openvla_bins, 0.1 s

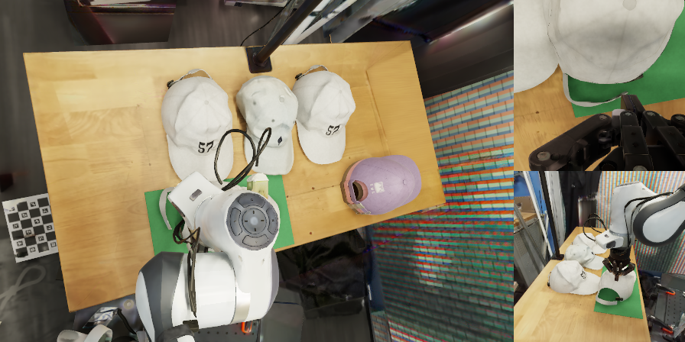R -136 108 733, -38 14 91, -1 99 -15, 0. Camera 886, 38 -12 -92

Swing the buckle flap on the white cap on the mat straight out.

122 128 131 123 135 134 0
